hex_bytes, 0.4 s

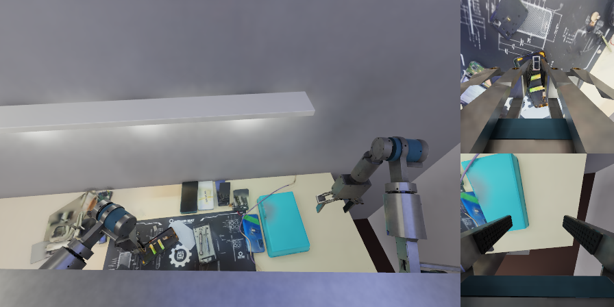R 389 766 357, 1 100 -1, 100 -1 0, 92. L -337 921 259, 0 100 0, -35 0 94, 14. Base. Camera 958, 1 77 64, 100 -2 0

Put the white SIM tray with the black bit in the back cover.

8008008008008008000347E77D682880B808806E8B800800800
